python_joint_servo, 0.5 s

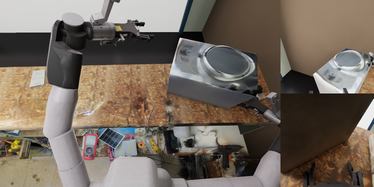R joints 31 86 -26 -44 61 1 75, 458 -612 381, 80 46 -39, 53 -84 10, 70. L joints -126 11 77 -31 -70 53 -59, 563 -38 775, 39 -85 -35, -91 -41 -1, 70. Camera 79 -3 1207, 44 -2 -90, -2 -100 1
right.servo_j([0.535, 1.507, -0.448, -0.776, 1.060, 0.016, 1.303])
right.gripper.move(0.070)
left.servo_j([-2.203, 0.201, 1.336, -0.535, -1.221, 0.924, -1.030])
left.gripper.move(0.070)

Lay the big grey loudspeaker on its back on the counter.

right.servo_j([0.443, 1.867, -0.888, -0.977, 1.657, -0.186, 1.205])
left.servo_j([-2.206, 0.201, 1.356, -0.533, -1.249, 0.920, -1.028])
